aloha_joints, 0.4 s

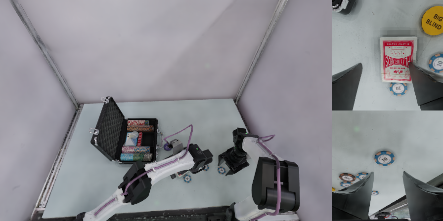R joints -13 91 55 -55 0 52, 234 -331 45, -2 0 -100, -91 -42 1, 54. L joints -65 149 137 -89 -35 -98, 251 -87 41, 45 37 -81, 51 -85 -10, 85. Camera -79 -14 869, 66 -3 -75, -5 -100 0
[-1.142, 2.596, 2.391, -1.549, -0.603, -1.706, 1.00, -0.222, 1.596, 0.956, -0.951, 0.004, 0.909, 0.64]

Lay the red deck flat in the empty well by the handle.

[-1.131, 2.559, 2.276, -1.367, -0.609, -1.692, 1.00, -0.231, 1.682, 0.889, -0.793, -0.005, 0.913, 0.64]
